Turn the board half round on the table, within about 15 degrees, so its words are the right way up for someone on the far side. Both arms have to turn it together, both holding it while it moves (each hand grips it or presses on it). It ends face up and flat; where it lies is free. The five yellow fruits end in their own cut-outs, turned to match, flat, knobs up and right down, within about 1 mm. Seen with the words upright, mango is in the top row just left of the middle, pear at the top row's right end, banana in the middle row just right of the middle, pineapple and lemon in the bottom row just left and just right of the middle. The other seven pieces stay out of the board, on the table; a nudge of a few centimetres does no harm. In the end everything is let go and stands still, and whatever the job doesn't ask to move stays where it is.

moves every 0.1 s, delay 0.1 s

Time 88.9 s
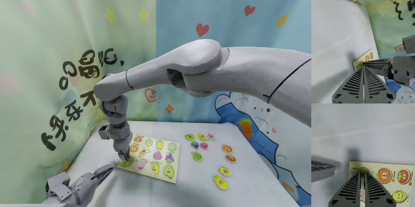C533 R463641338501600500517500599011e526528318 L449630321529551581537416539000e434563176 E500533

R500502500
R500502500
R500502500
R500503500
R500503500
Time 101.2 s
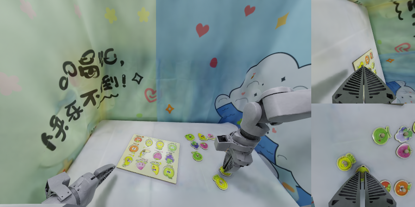C533 R585641324501600500515500599010e630517274 L449630321529551581537416539000e434563176 E500533

R484481511501482500500
R477487512501480500500
R471489514501479500500e490492525
R467495510499480500500e488498530
R465499506498482500500
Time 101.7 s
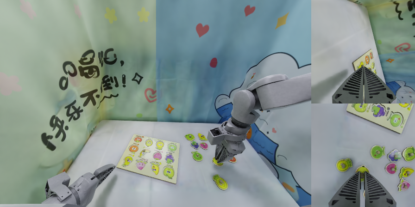C533 R574633332501600503485498599010e627509282 L449630321529551581537416539000e434563176 E500533

R475501504498487499500
R476502506499488499500
R470501509499487500500
R469501509499487500500
R468502508498487500500
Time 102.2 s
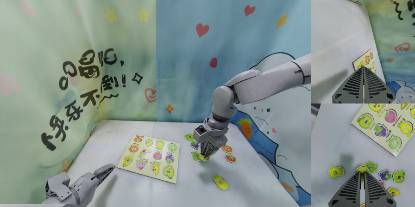C533 R559631338501600503462498592010e618506296 L449630321529551581537416539000e434563176 E500533

R466502509498487500500
R465502510499487500500e477506526
R478502505499491500500e486506516
R479504505499492500500
R471502510500489500500
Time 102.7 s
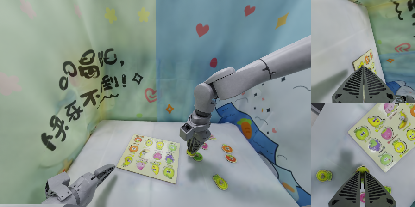C533 R544631344501600502445499583010e608507308 L449630321529551581537416539000e434563176 E500533

R465501513500487500500
R478502506499491500500
R477502507499491500500
R469502511500489500500
R463502514500487500500
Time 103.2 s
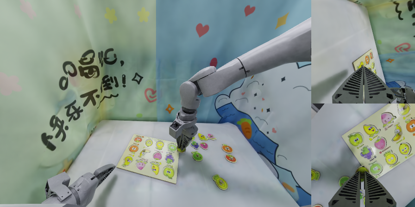C533 R531631350500600502431499573010e599508315 L449630321529551581537416539000e434563176 E500533

R477502506499491500500e483511511
R477502507499491500500e484513510
R470503509499489500500
R463503512500486500500
R477503506500491500500
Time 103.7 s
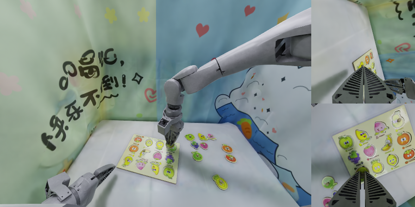C533 R517631357500600502419499559010e587512322 L449630321529551581537416539000e434563176 E500533

R477503506499491500500
R471503510499487500500
R467503510500486501500
R467504509500485500500
R466504510499483500500
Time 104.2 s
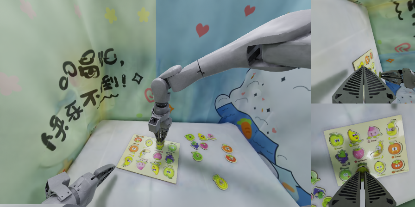C533 R503632362500600502409499541010e575516326 L449630321529551581537416539000e434563176 E500533

R474504506499487500500
R478505504499487500500
R478505505500485500500e475506501
R481504503500487501500e478503501
R487507502500490500500
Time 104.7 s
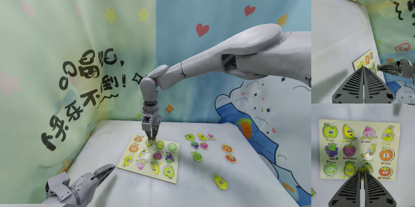C533 R491634367500600502402499518010e563522327 L449630321529551581537416539000e434563176 E500533

R490509503500492500500
R492511501499493500500
R494508499499496500500
R496508498
R498508497e496497500
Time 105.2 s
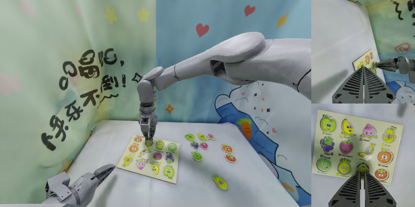C533 R487637368500600502400500508010e557525327 L449630321529551581537416539000e434563176 E500533

R499508497e497496500
R498502499
R498503500
R499505499
R499505498
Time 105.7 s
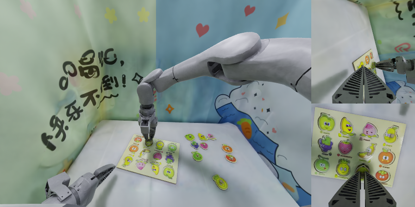C533 R487639368500600502400500507010e556525327 L449630321529551581537416539000e434563176 E500533

R499505498
R499504499
R500504498
R500503498
R500503498
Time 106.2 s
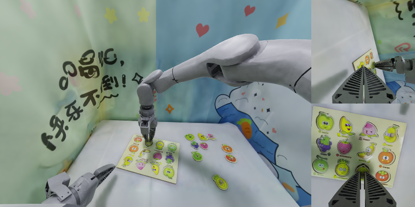C533 R487640368500600502400500507010e556525327 L449630321529551581537416539000e434563176 E500533

R500502498
R500502498e499496500
R499502498
R497498500
R499498500
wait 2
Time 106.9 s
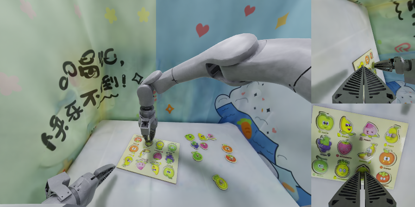C533 R487641368500600501400500507010e555525327 L449630321529551581537416539000e434563176 E500533

hold
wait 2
R500502499
R500502498500499500500
R500502498
hold
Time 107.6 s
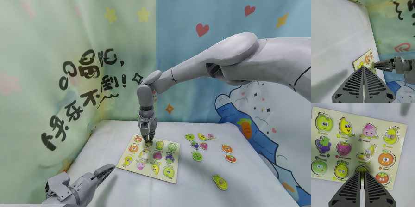C533 R486641367499600501400499506010e555525327 L449630321529551581537416539000e434563176 E500533

R501501501
R501502501
R501502502
R501502502
R501503501
R500503500
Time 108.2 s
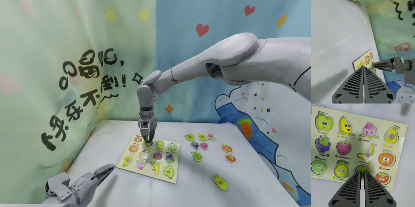C533 R487641367499600502400499506010e555525327 L449630321529551581537416539000e434563176 E500533

R500503500
R500503499
R501503499
R501503499
R501502499
R501502499
R500503499
R500502499
R501502499
R501502499
R500502499
R500502499
R501502499
R501502499
R500502499
R501500499
R501499499
R501499498
R502500498
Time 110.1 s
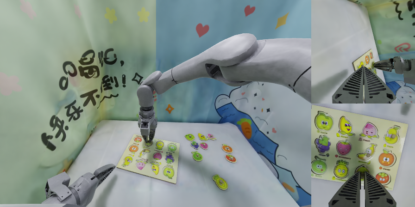C533 R487642367499600501400499506010e555525327 L449630321529551581537416539000e434563176 E500533

hold
R501500501
hold
R501500502
R501500502
